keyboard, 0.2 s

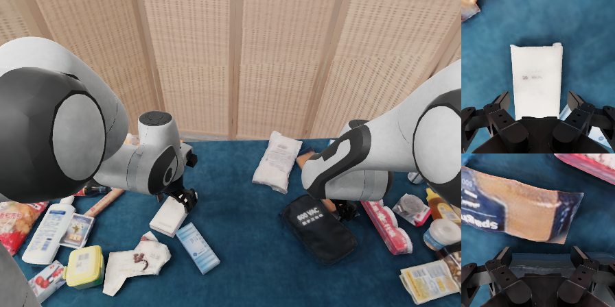R 299 758 488, 0 100 0, 55 0 -83, 85. L -156 740 488, 0 100 -1, 91 0 -41, 85. Camera 784, 1 73 68, 100 -1 0

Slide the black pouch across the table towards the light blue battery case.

R> a21 s12 q3 L> a2 f5 w2
